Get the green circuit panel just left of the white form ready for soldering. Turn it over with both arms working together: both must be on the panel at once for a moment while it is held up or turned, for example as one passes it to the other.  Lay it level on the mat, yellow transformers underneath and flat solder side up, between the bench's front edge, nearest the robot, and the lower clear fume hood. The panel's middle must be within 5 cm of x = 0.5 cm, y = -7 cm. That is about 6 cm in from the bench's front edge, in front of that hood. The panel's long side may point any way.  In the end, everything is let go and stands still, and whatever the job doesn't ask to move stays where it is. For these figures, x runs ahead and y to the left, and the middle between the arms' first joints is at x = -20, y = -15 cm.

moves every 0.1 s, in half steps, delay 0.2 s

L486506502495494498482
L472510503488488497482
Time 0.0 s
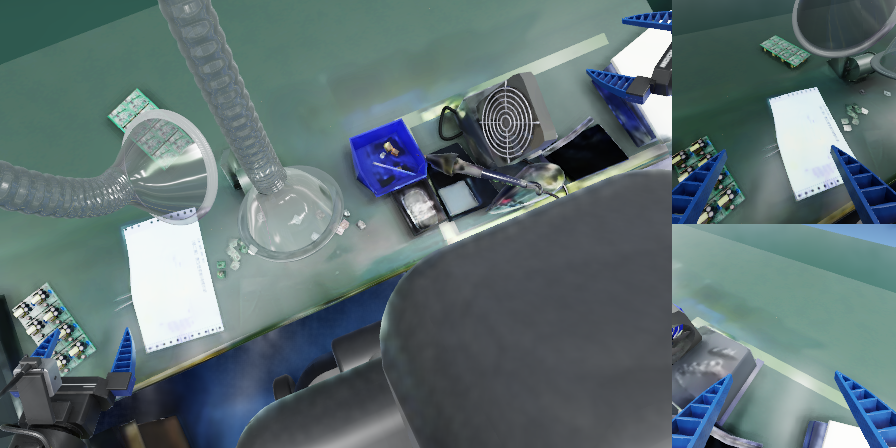C581 R610690353435559548558498581102e635621261 L410694241502558582600496501102e472648167

L455516508480480495490e470486484
L443524509475472493500e457484483
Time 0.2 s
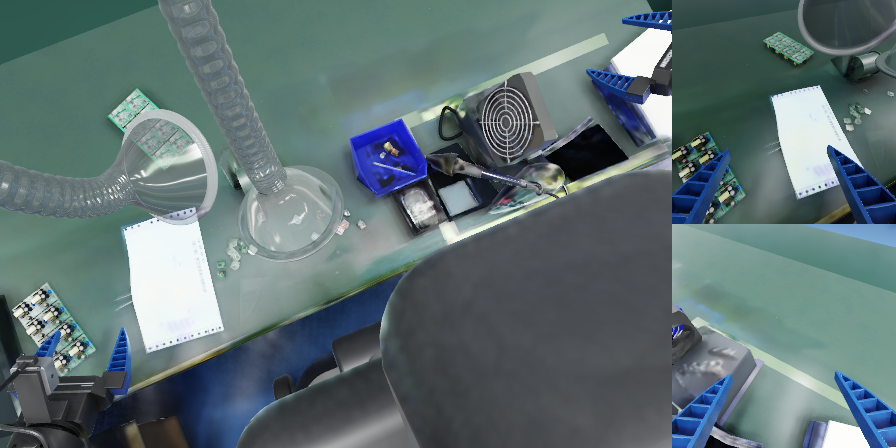C581 R610690353435559548558498581102e635621261 L408695241500560580600494505090e471648167

L439536509468470492500
L432540513467466491500
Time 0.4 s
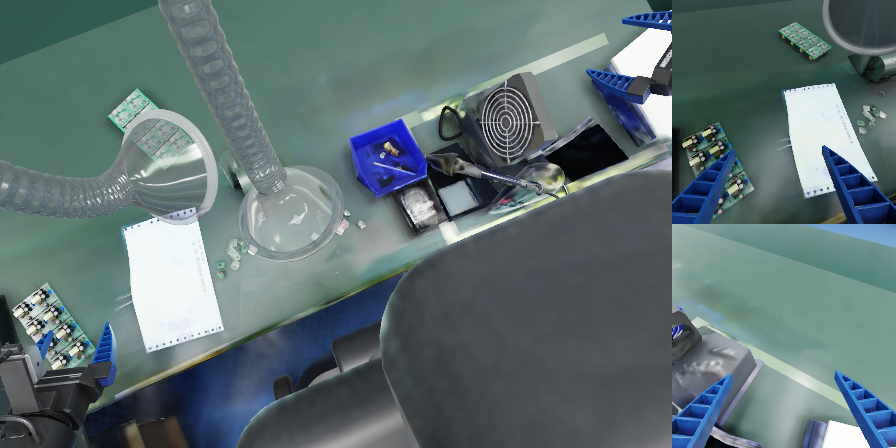C581 R610690353435559548558498581102e635621261 L400698242492568573598492518085e466647166

L428542518467466491500
L432546515467466491500
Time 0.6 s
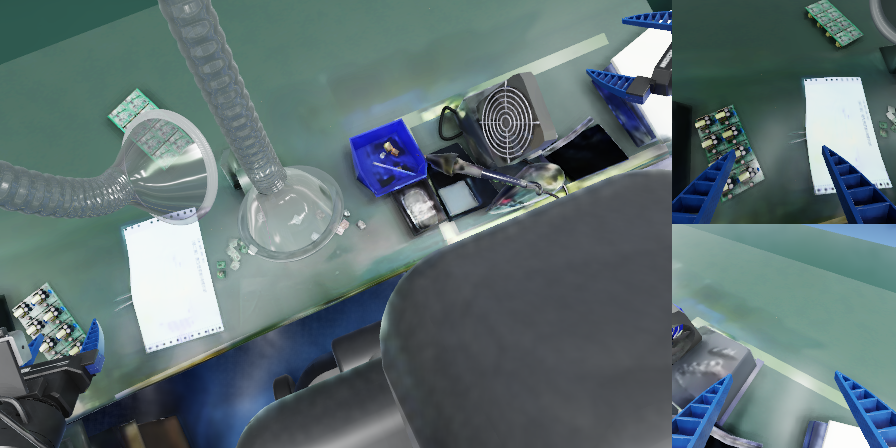C581 R610690353435559548558498581102e635621261 L393703242486577562594491532085e461647168

L441544515470468493500e434500553
L447542515473470492500e436494554
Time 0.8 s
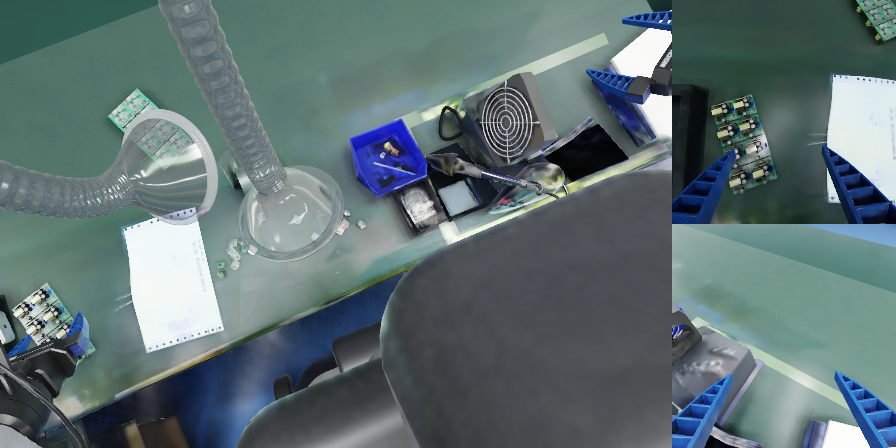C581 R610690353435559548558498581102e635621261 L388707243482583552590492542085e456648172

L458536510477478494500
L468526512482484496500
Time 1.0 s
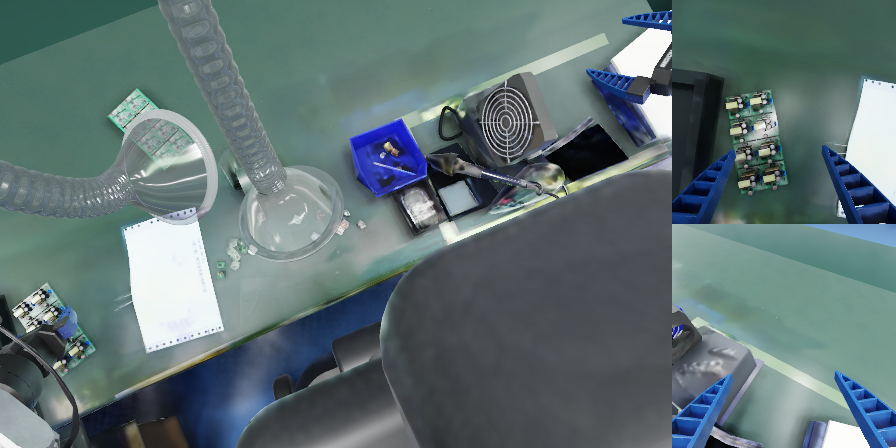C581 R610690353435559548558498581102e635621261 L380712243479590538582496556085e448648179

L481518507488490497500
L489512506493494497500
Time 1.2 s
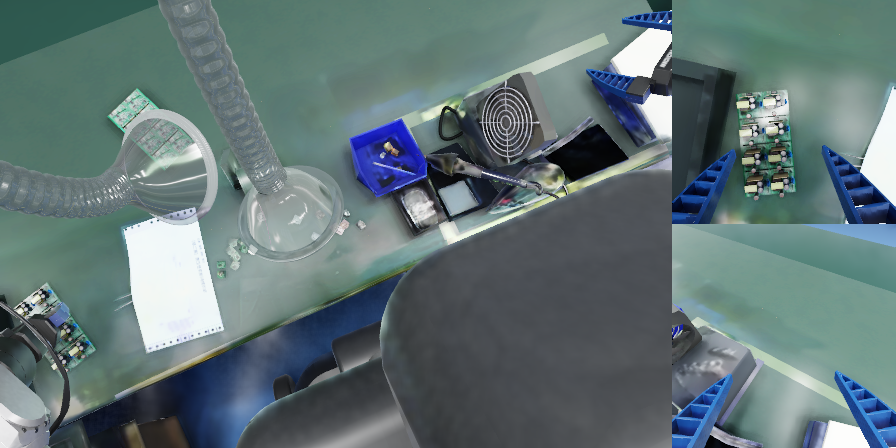C581 R610690353435559548558498581102e635621261 L377715244478592532580498561085e445648183

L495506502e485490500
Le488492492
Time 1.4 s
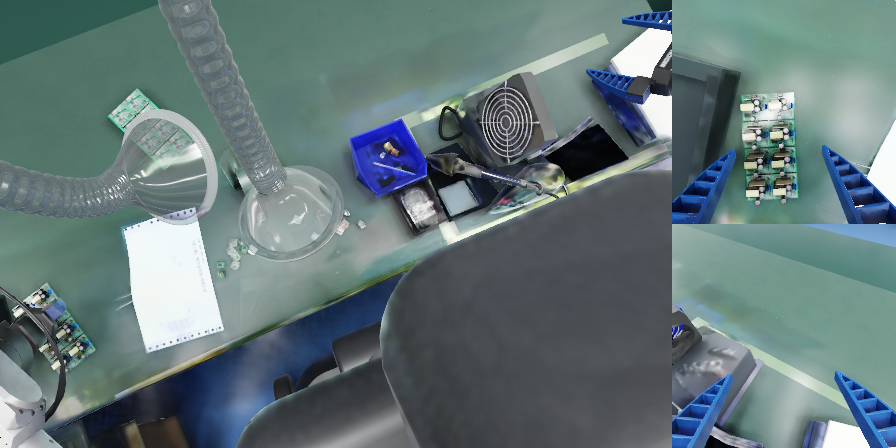C581 R610690353435559548558498581102e635621261 L376717245478594528577499564085e442647186

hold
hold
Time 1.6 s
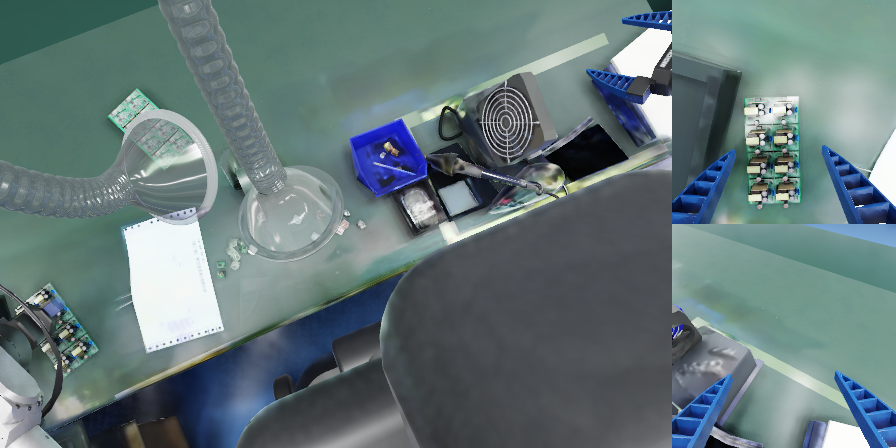C581 R610690353435559548558498581102e635621261 L375717245478594527577499564085e441647186

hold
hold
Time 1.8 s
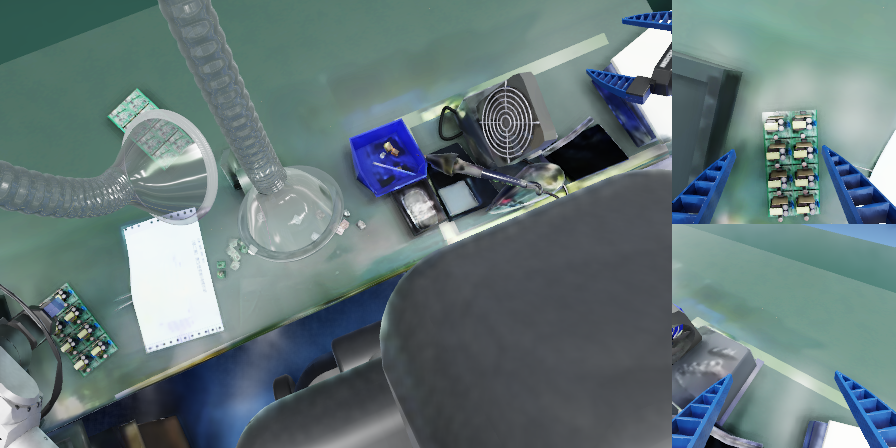C581 R610690353435559548558498581102e635621261 L375717245478594527577499564085e441646186

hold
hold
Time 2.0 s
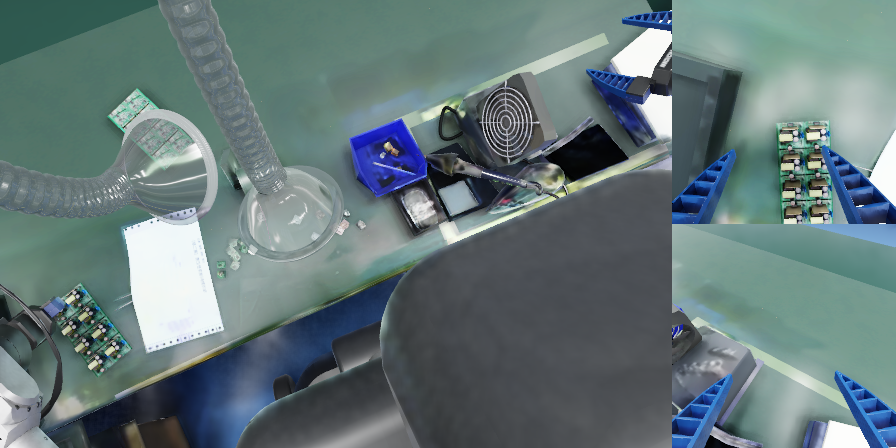C581 R610690353435559548558498581102e635621261 L375717245478594527577499564085e441646186

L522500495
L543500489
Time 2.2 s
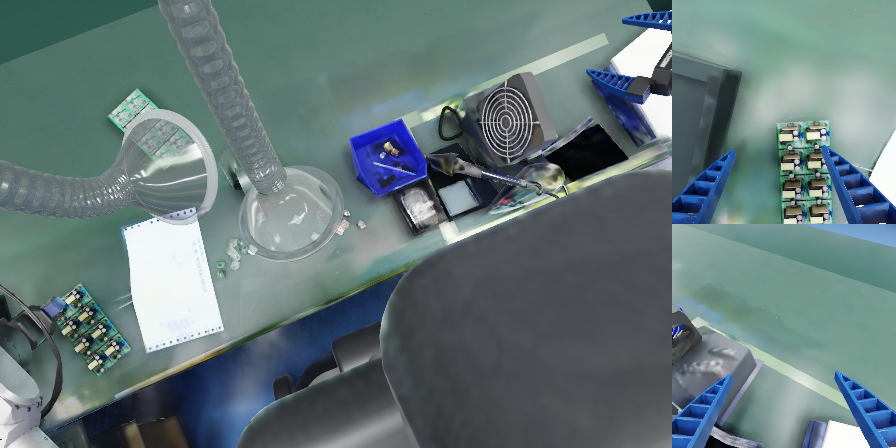C581 R610690353435559548558498581102e635621261 L375717245479594527577499564085e441646185

L565518483500498500500
L572534482
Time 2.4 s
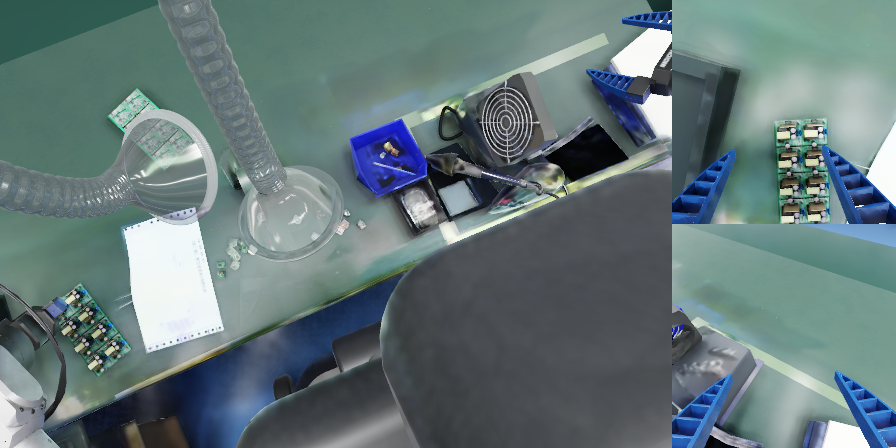C581 R610690353435559548558498581102e635621261 L379717244478594527577499564085e444647183

L551550488e535508476
L520554494e511502494
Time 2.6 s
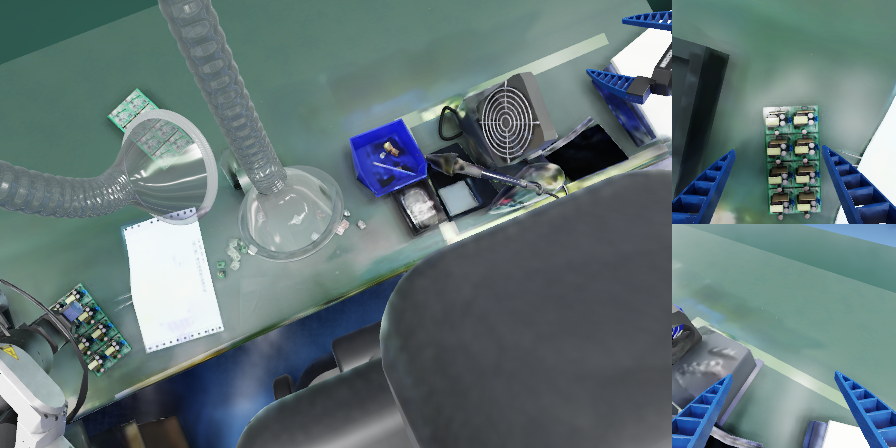C581 R610690353435559548558498581102e635621261 L386720243478594527576499565085e449649181

L504544495
L503534499
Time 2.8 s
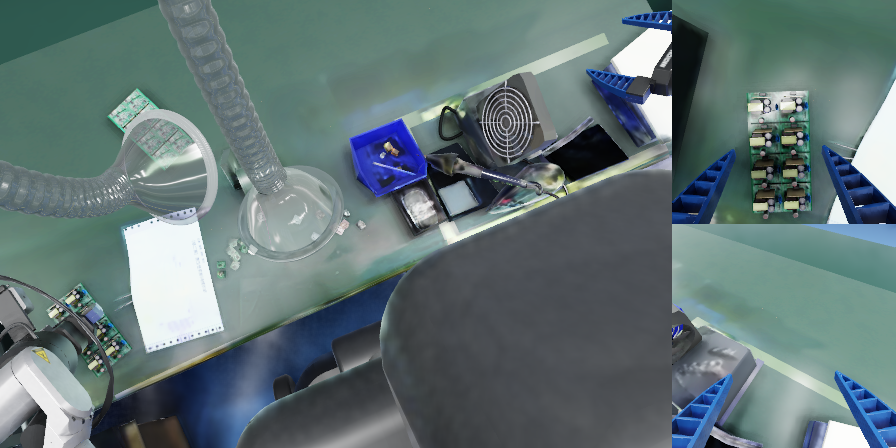C581 R610690353435559548558498581102e635621261 L389724242478594527576499565085e451649179

L501520503
L501512503
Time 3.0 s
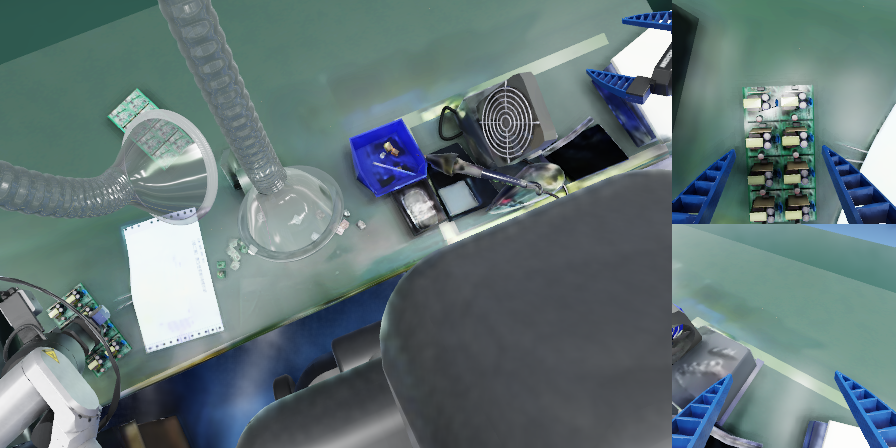C581 R610690353435559548558498581102e635621261 L389729242478594527576499565085e451650180

L499506502
hold
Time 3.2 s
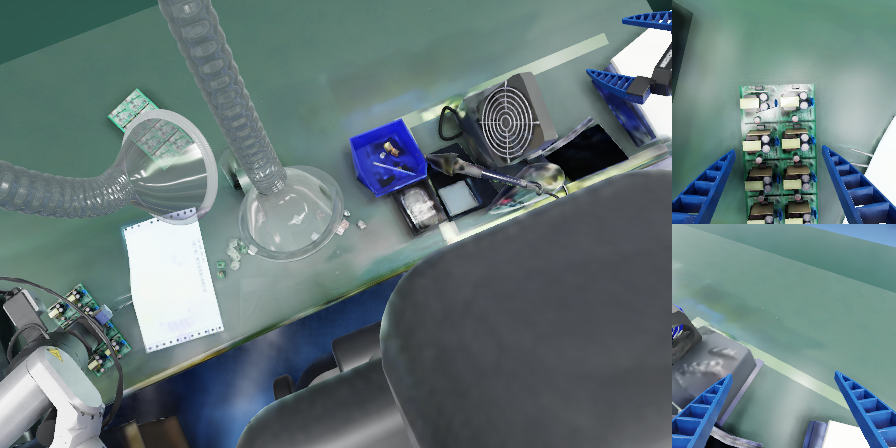C581 R610690353435559548558498581102e635621261 L389730242478594527576499565085e451650180

hold
hold
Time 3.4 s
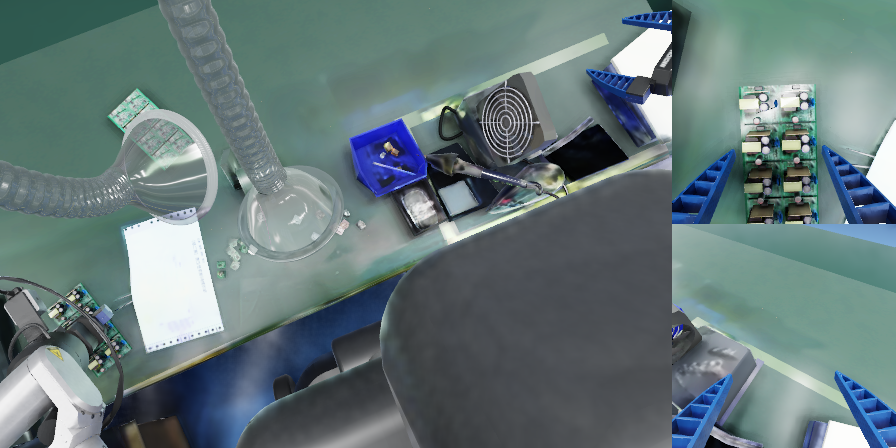C581 R610690353435559548558498581102e635621261 L389730242478594527576499565085e451650181

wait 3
L502504501
L502508501
L500508500
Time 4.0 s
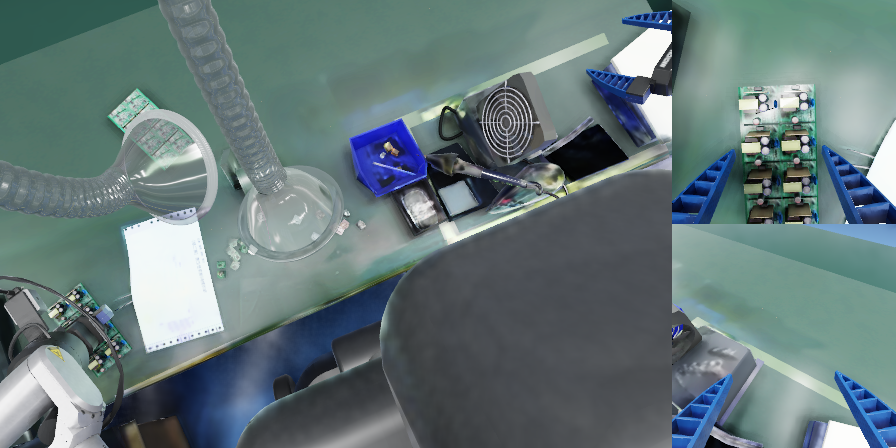C581 R610690353435559548558498581102e635621261 L389731242478594527576499565085e451650181

L500504500
L500502500500498500477
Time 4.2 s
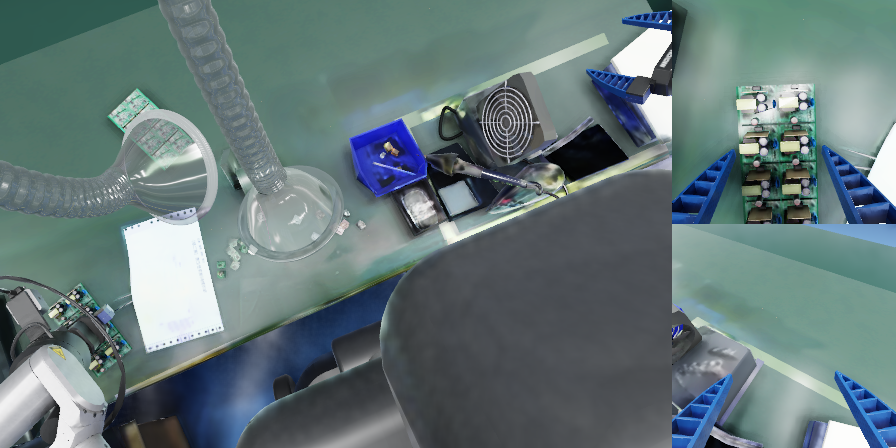C581 R610690353435559548558498581102e635621261 L389732242478594527576499565085e452650181

L500500500500498500477
L500500500500500500486
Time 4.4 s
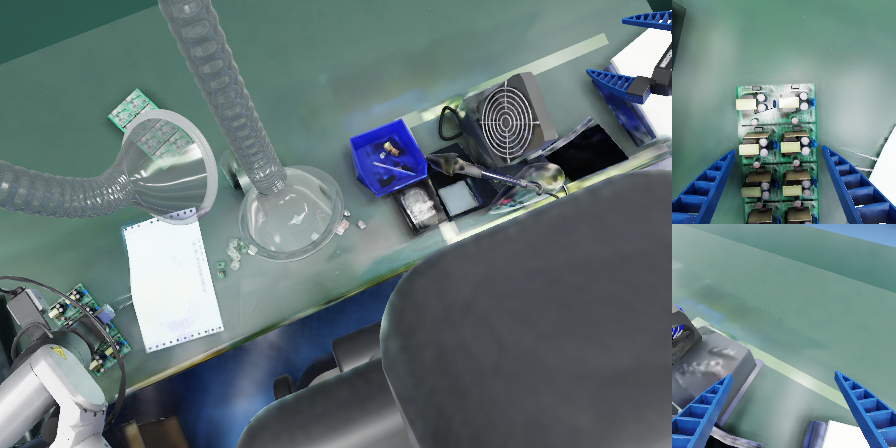C581 R610690353435559548558498581102e635621261 L389732242478594527576499565076e452650181

L500500500500500500486
L500500500500500500486
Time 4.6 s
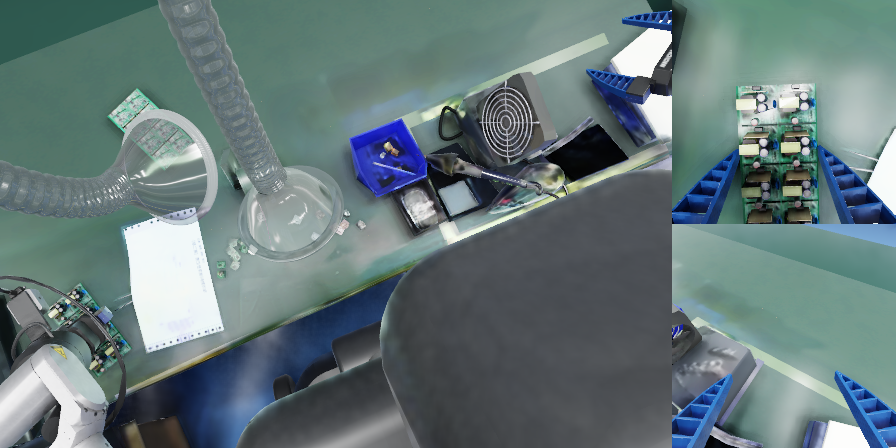C581 R610690353435559548558498581102e635621261 L389732242478594527576500565076e452650181

R495478496498498504500 L500486500
R492458490496496509500 L502472501
R478430477493494515500 L504450502509502495490
R464414464492494518500 L506434501518504490490
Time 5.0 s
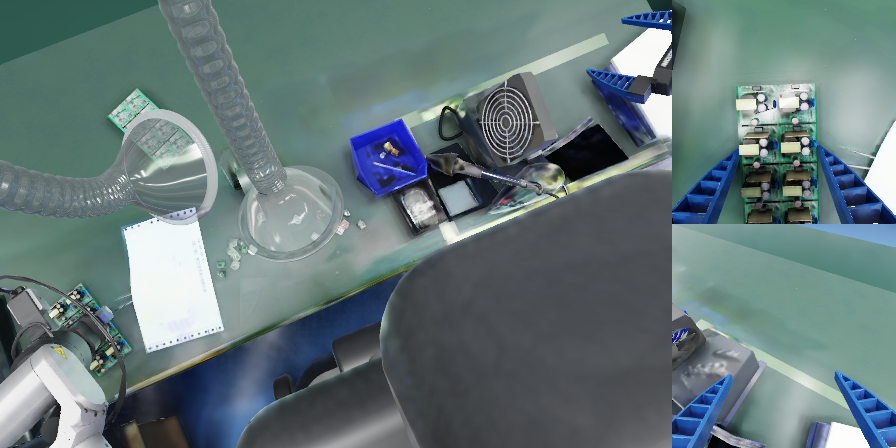C581 R609686352433558546557501582102e636619260 L390729242478594527576499565076e452650180

R442412445490492522500 L511416501526508486490
R427418429489490524500 L520404505534512483490
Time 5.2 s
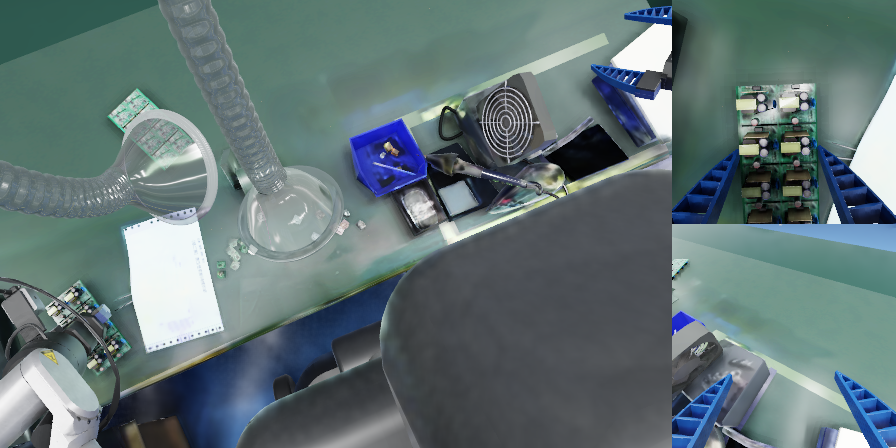C581 R605677349428554543555508583102e639617258 L391723243483593533577492563076e451649177

R414432419488488525500 L531398505538514480490
R408442418488490527500 L541398508539514476490
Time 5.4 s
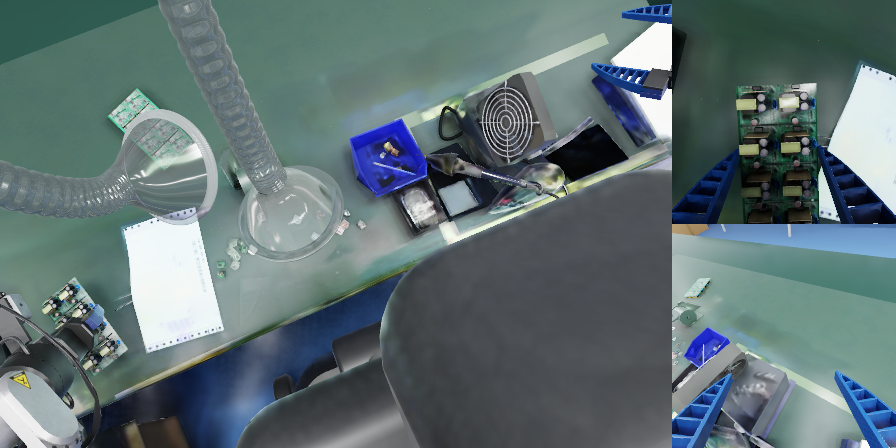C581 R597669342422549539552516584102e640614253 L394714244491589545579478557076e451646172

R400454415488490527500 L549402513541512477490e497466453
R398460416488490525500 L552406515541512477490e499466453
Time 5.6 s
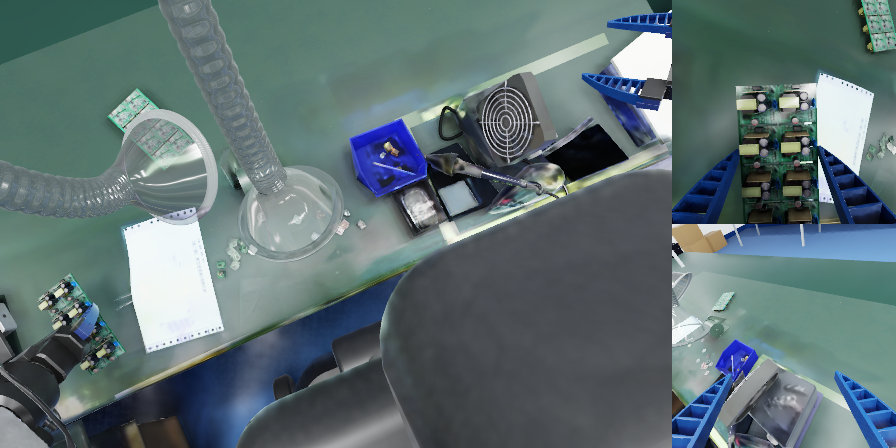C581 R587662334416543534547525585102e641613247 L400703246502581558579463548076e451643168

R396468415488490525500 L562414513539514476490
R392474413488490527500 L566414519539514476490
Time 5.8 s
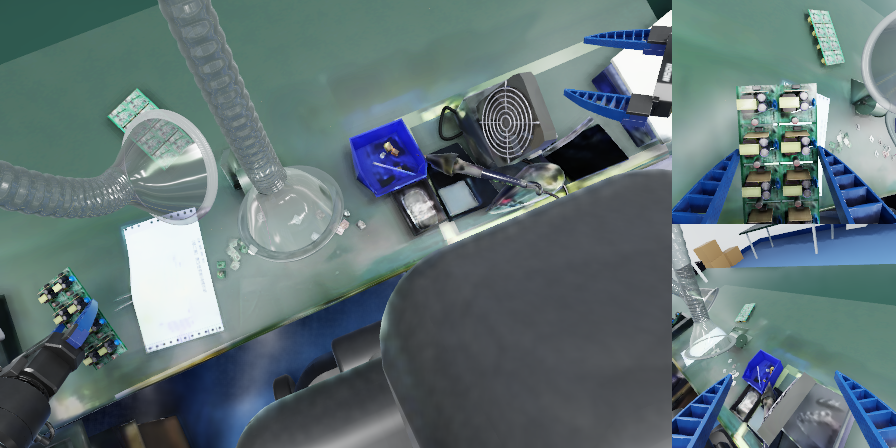C581 R577658326411536529541532585102e641614242 L406693248512571570578449538076e451641164

R390482413487492529500 L571418523540514474490e515492482
R390484414487492529500 L574420525542514475490e513490482
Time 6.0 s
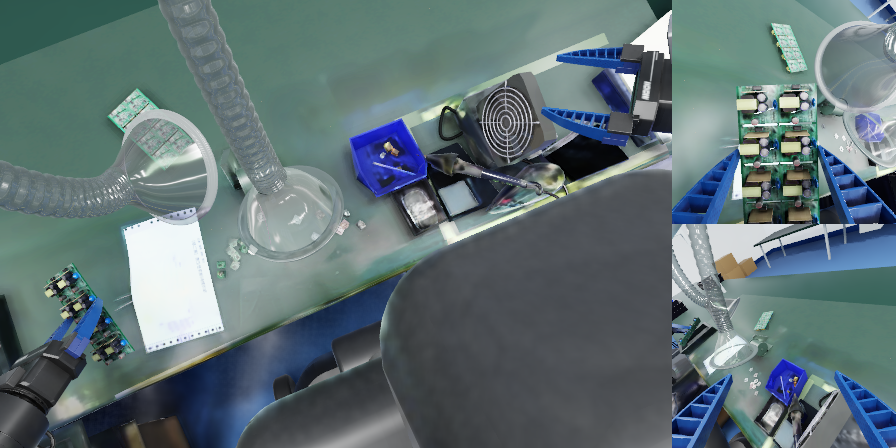C581 R566655317407529525535539585102e639616238 L413684250522558578574438525076e452640162

R387488415487490529500 L580430523540514474490
R387490415488490527500 L584432527540514474490
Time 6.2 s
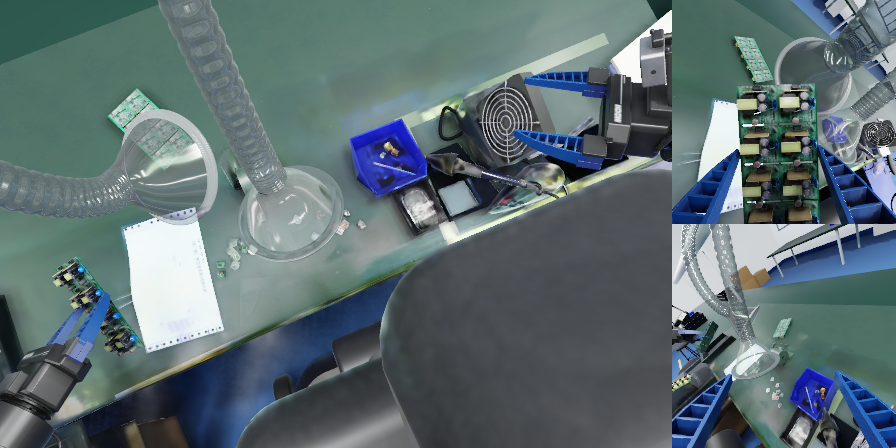C581 R555654309404520521528546584102e637619233 L420676253531543585569429511076e454640161

R384492416488490527500 L587434531540514474490
R383494418487490529500 L589436532542516475490e522510506
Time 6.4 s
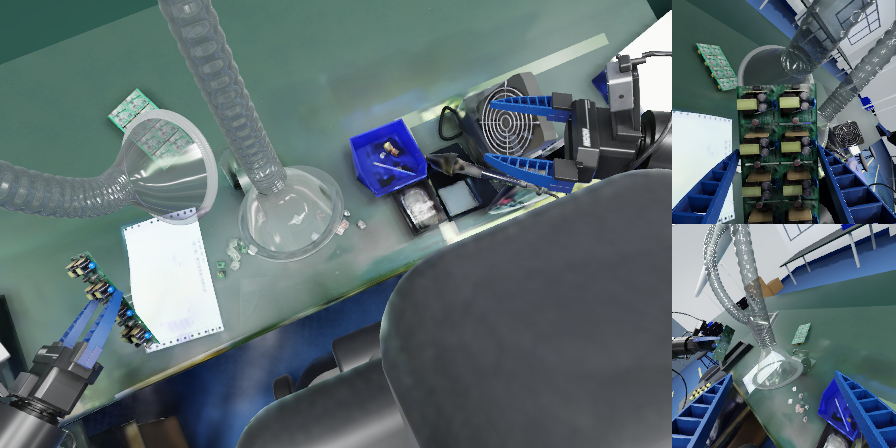C581 R544653300402512517521552583102e634623230 L429669256539528588562422497076e457641161

R383498420487490529500 L592440535542516475490e517510506
R382498422487490529500 L595448532538516474490
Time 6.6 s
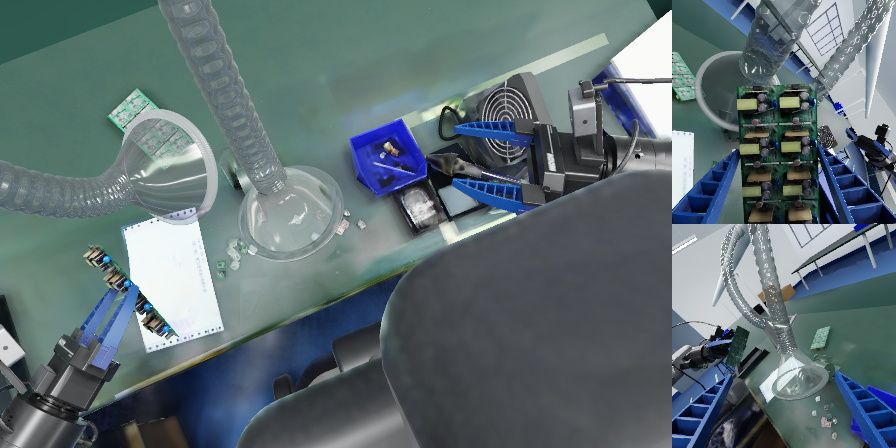C581 R532653292401503513513558581102e630628227 L438661259545509589555419481076e460643163

R381500424487490529500 L598450536541516473490
R382506426487490529500 L597452538543516473490
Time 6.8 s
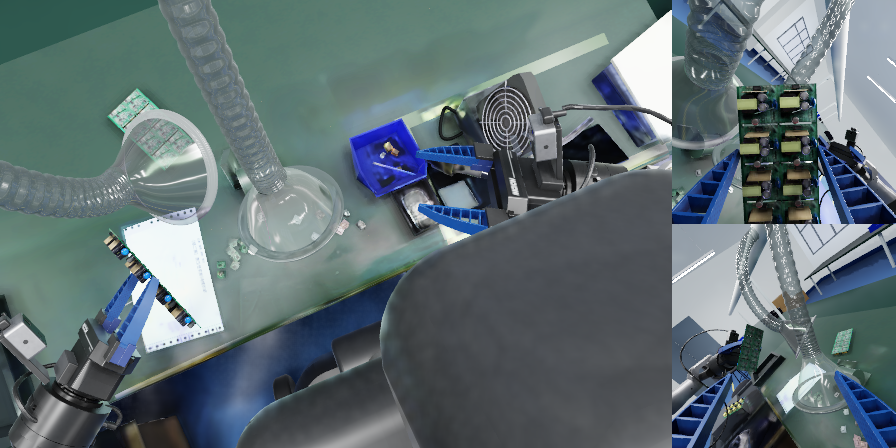C581 R521653284401494510504562578102e624633225 L448656262550493586546418467076e463645165

R389508434488490525500 L592460535540514474490e519524535
R397510442489492524500 L584466532537512477490e508516530
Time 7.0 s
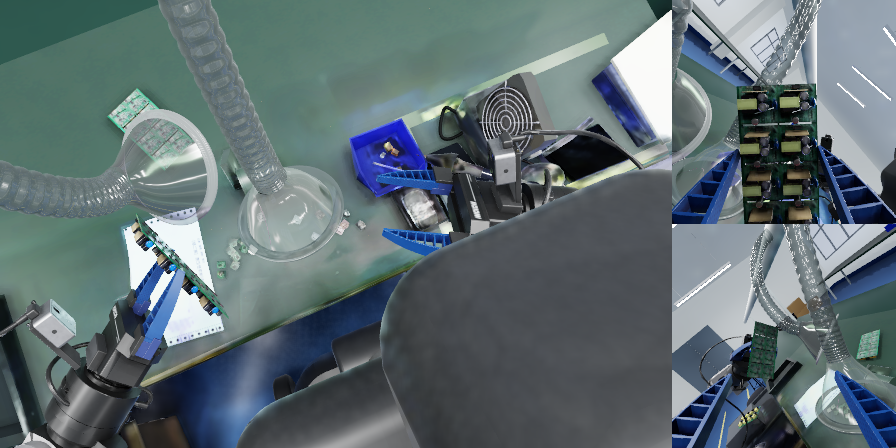C581 R512654279401487508498565576102e619637224 L455653265553480583539419456076e466648168

R419508456491494520500 L568482524525512483490
R434508466491494516500 L554484520522510486490
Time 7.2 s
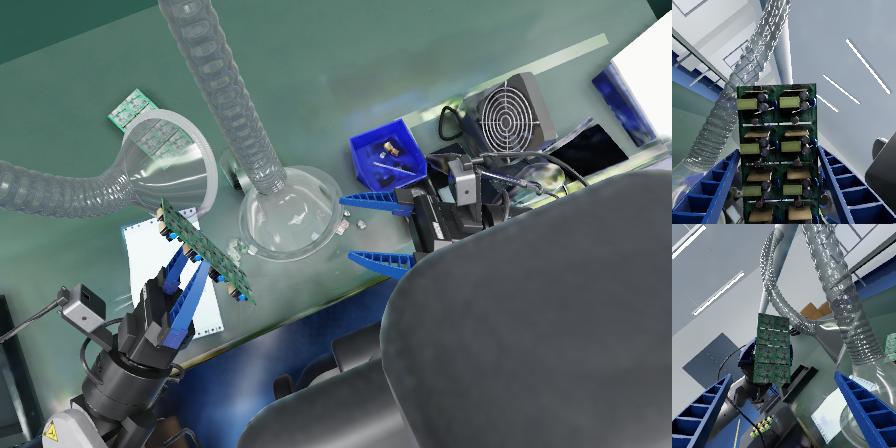C581 R499655271403477505488567573102e609643223 L466648269554461575528425440076e469651173

R458506481496496509500e477518520 L533488515515506491490
R473502488498498505500e494510523 L522492510510504493490e480500504
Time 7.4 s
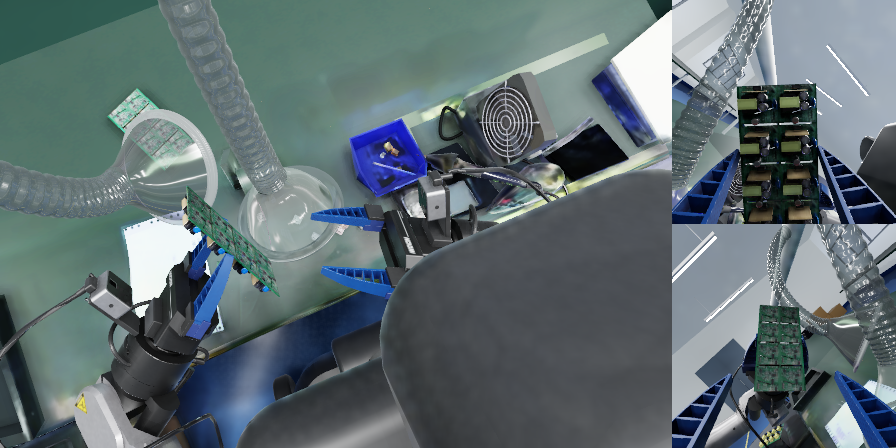C581 R492656268404472504483569571102e603646223 L472647271555453569523428434076e470653176

R488504492 L509496504e475494493
R495502496 L506502501
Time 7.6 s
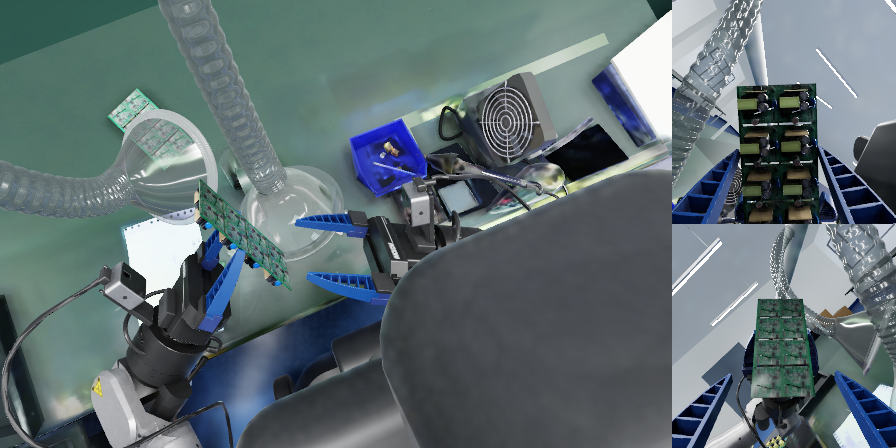C581 R489656267405470504481569570102e602647225 L474645273554449567521431431076e469653177

hold
hold
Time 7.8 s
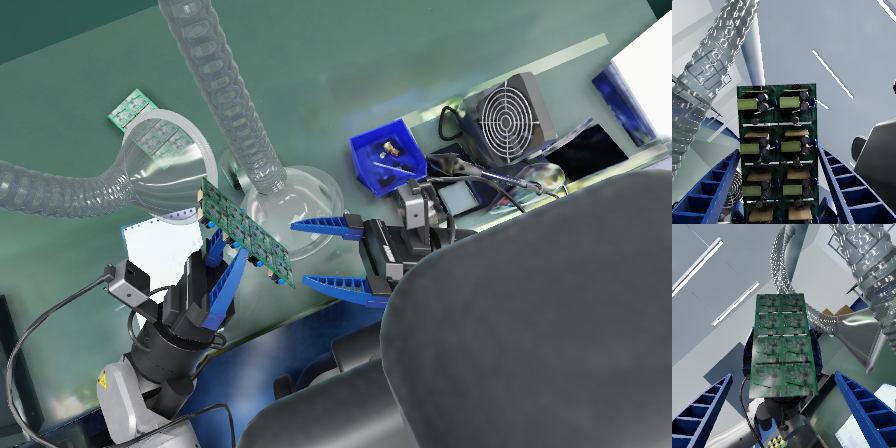C581 R489656266405469504481569570102e602648225 L474646273554449567519431431076e468653177

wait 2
R494498499
R487496500
R465488499
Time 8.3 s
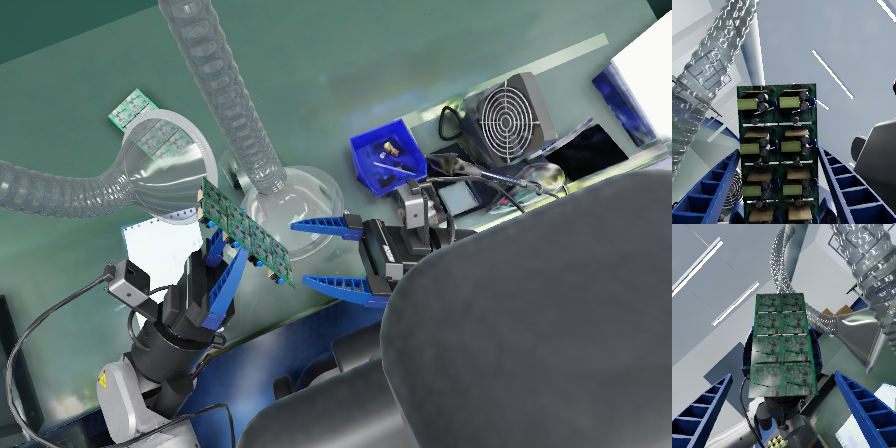C581 R489656266405470504481569570102e602648226 L474646273554449566519431431076e468653177

R448480498502498501500e487514529
R457480498e492512532
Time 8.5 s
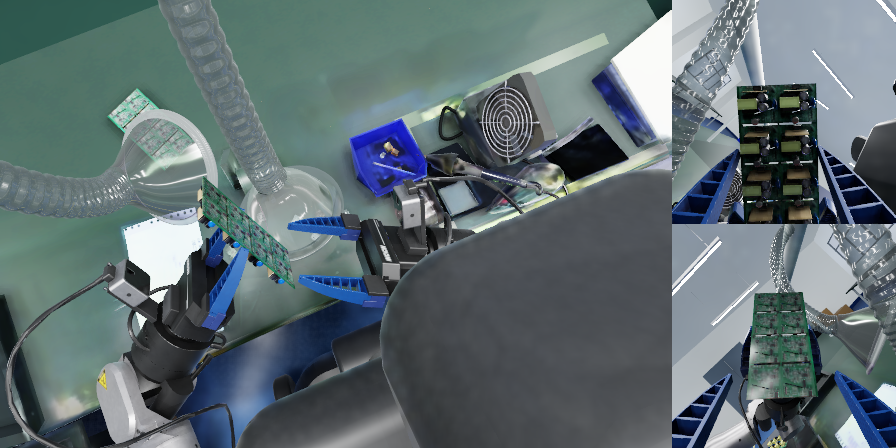C581 R486656266405470504481569570102e601648227 L474646273554449566519431431076e468653177

R474488495
R486494498500498500492
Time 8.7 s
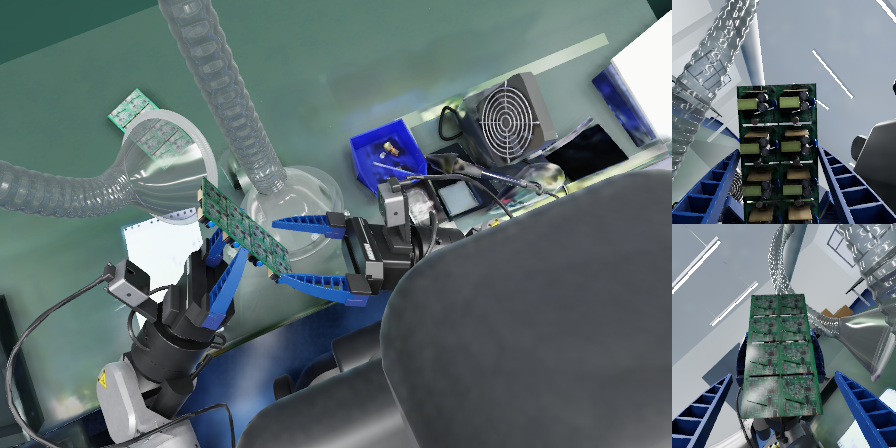C581 R481654266405470503480569570102e600649229 L474646273554449566519431431076e468653177

R489494499500500500492
R496496500500500500462
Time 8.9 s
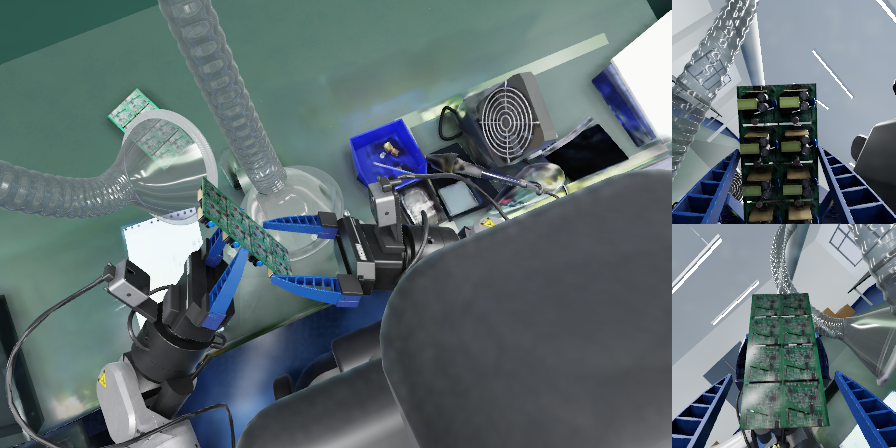C581 R479654266405470503480569570099e599650230 L474646273554449566519431431076e468653177

R498498499500500500466e506500511
R498498499500500500479e506500511
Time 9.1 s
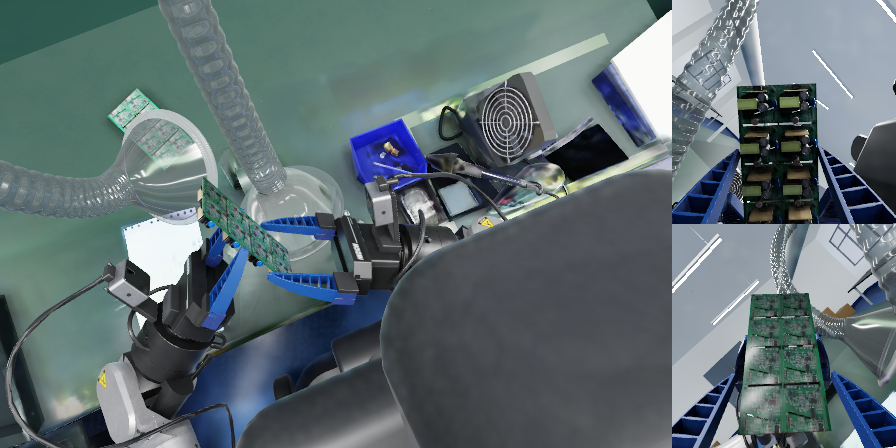C581 R479653266405470503480569570082e599650231 L474646273554449566519431431076e468653177

R498498499500500500486
R500500500500500500486
